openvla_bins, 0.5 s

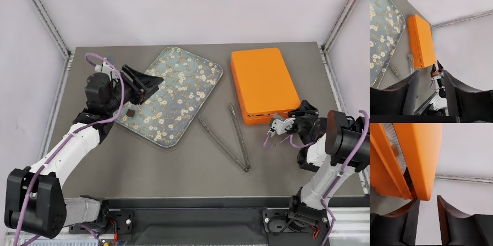R 420 -59 1012, -14 -72 68, 3 -69 -73, 32. L -88 -122 861, 62 -58 53, 34 -41 -85, 44. Camera 951, -4 -49 -87

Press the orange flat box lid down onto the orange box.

132 149 112 117 141 153 88 128 128 128 128 128 128 122
